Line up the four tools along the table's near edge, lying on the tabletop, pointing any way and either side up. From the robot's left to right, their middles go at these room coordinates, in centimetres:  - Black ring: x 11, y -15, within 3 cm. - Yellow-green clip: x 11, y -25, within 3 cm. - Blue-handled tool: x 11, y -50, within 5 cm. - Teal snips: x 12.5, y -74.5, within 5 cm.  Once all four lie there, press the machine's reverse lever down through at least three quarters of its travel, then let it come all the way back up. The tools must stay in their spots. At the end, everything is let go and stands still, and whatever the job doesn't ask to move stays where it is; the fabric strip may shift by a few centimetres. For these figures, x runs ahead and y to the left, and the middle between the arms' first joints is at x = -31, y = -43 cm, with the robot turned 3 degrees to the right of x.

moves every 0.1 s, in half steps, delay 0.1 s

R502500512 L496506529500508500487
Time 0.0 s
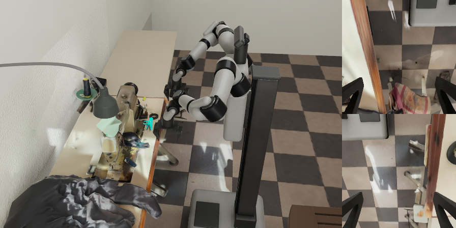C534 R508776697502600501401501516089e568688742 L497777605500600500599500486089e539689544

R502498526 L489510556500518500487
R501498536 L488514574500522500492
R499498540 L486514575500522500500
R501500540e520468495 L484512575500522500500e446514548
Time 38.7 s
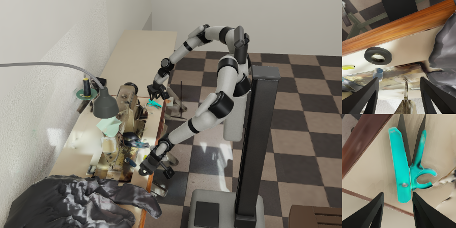C534 R476797735478597513422491438036e550687732 L469788568460587529447504415050e545684543

R555464501502502500540 L466514547499510504500
R561462500502502500540 L466516549498512502500
R561464500502502500540 L467514551498512502500
R555466505502504500521 L467512551499512504500
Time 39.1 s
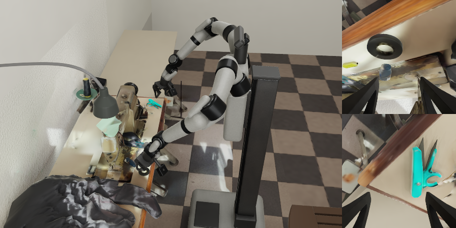C534 R487790733478597513422490438080e559679734 L463790577461586532441503419050e539688545

R551470501502504500510 L473512542498510502500
R549476501 L474512534498508502500
R541482505 L478508529498506502500
R527488506 L484506518
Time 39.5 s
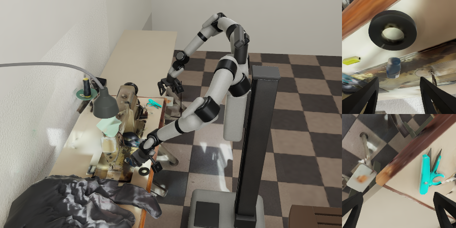C534 R495785732477597512422489439089e567674735 L458792585461586534436502423050e534691547

R523490505 L488506514498502500500
R523492505 L487504510498502502500
R525494505 L487504512
R521496505 L487504510498502502500
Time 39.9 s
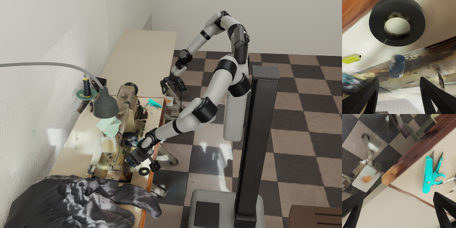C534 R498783732477597512421489439089e571672735 L457793587462586535435502424050e532693549

R517496504 L487502508
R517496506 L489500508498502502500
R517496506 L491502507
R519498506 L489502506498502502500
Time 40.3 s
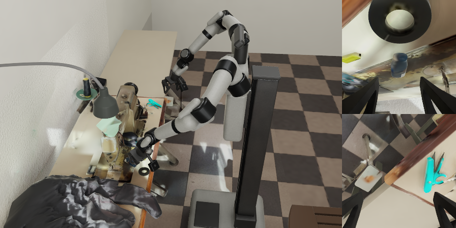C534 R500782732477597512421489439089e573671735 L456794589462585535434502425050e531694549

R515500504 L491502505
R511500505 L492500503
R509500507 L494500501
R509502507 L494500499
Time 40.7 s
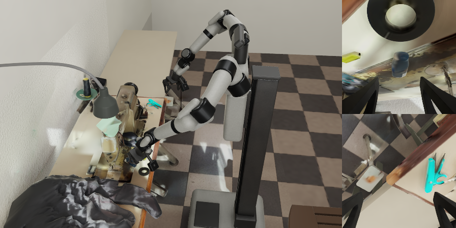C534 R501782731477596512421489439089e574670735 L456794590462585536434501425050e531694550

R509502507 L494500499
R509504505 L494498499
R504502503 L496500499
hold
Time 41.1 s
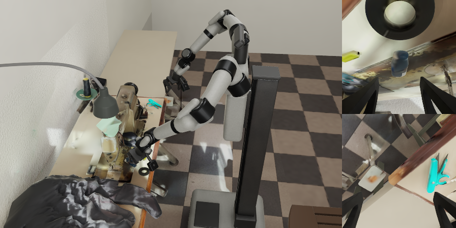C534 R502782732478597513421490439089e574670735 L455794590461585535434501425050e531695550

hold
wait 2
L493514505
L487526510
L490530515
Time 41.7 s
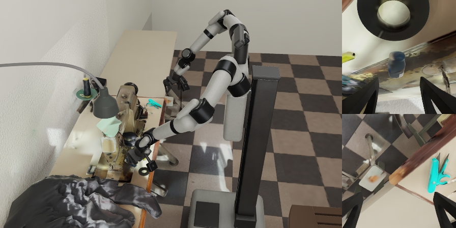C534 R502782732478597514421491439089e574670735 L453796590461585534434500425050e530696551

L496518513
L495512509
L491510505
L493514507
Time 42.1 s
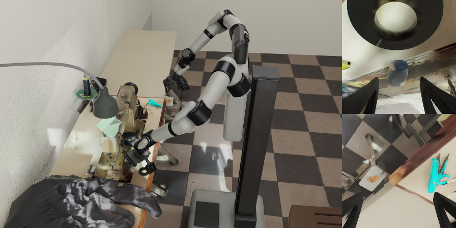C534 R502782732478597514421491439089e574670735 L452800591462586534434500425050e527699553

L495512509
L497510506e490502513
L495508507e490500513
L497506508
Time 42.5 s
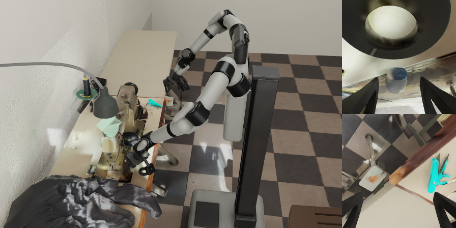C534 R502782732478597514421491439089e574670735 L452803591462587533434500425050e526701554

L493504511
L495504511
L495500511502500500460
L495500511502500500460
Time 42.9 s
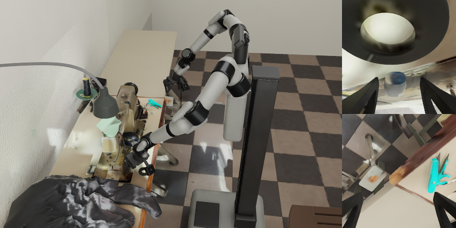C534 R502782732478597514421491439089e574670735 L451803591462586533434499425039e525701555

L500500512504502499462
L503500508504500499476
L503500504502500500476
L503500504502500500476
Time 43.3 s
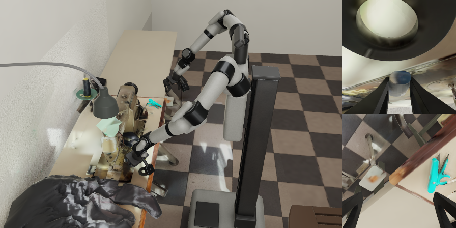C534 R502782732478597514421491439089e574670735 L451803592462586533434500425024e525701555

hold
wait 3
L511476492
L524452485
L536436513
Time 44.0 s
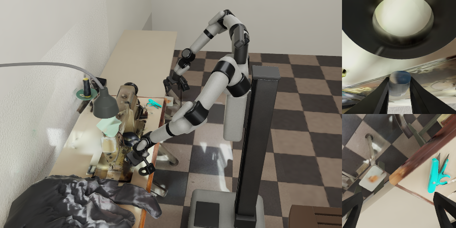C534 R502782732478597514421491439089e574670735 L454801594463586536433503426024e526698554

L535428538
L531454564
L522478572
L519492568
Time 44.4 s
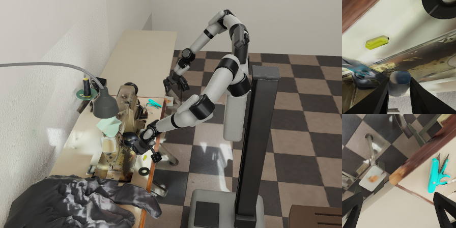C534 R502782732478597514421491439089e574670735 L459791603461585535434501425024e530691552

L518498544
L513496551
L512498557
L520498572
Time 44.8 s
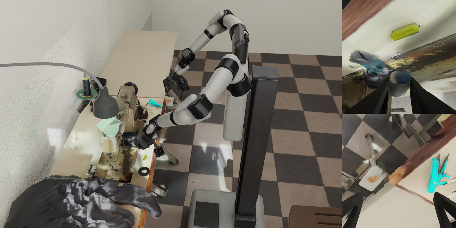C534 R502782732478597514421491439089e574670735 L462791613461585534435500424024e528692553

L515498554
L513498549
L514500557
L520498572
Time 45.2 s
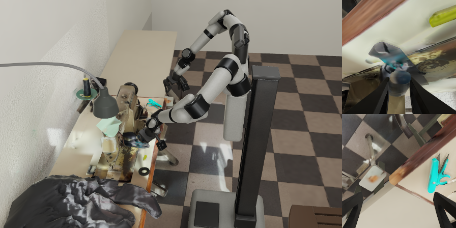C534 R502782732478597514421491439089e574670735 L465791624461586534435500424024e525694556

L516496558
L515498552
L516500556
L518498572
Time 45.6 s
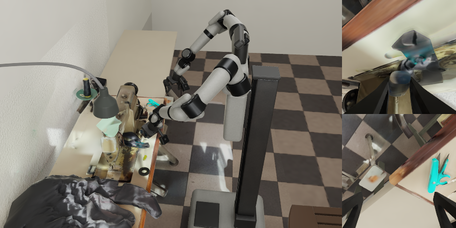C534 R502782732478597514421491439089e574670735 L467791635461586533435500424024e522696560

L516496560
L513498555
L514502559
L518504570
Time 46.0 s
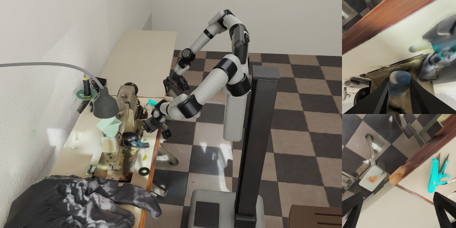C534 R502782732478597514421491439089e574670735 L471791647461586534435500424024e518699565

L515500554
L512510547
L508520543
L508524545
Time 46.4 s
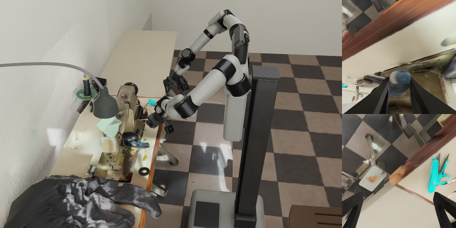C534 R502782732478597514421491439089e574670735 L473793657461586534434500424024e515703570

L513514549
L501506524
L497514508
L496520503
